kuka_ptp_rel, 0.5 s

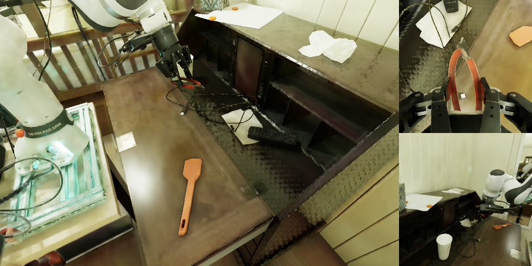R joints -5 -12 2 -155 -46 150 99, 436 -63 183, 19 -37 -91, -88 -47 0, 47. Camera 230 -622 534, 28 64 -72, 89 -46 -7

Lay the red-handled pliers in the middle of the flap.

PTP_REL {A1 -0.56, A2 1.98, A3 3.09, A4 -2.84, A5 0.65, A6 -2.70, A7 15.76}
GRIP(6.6)
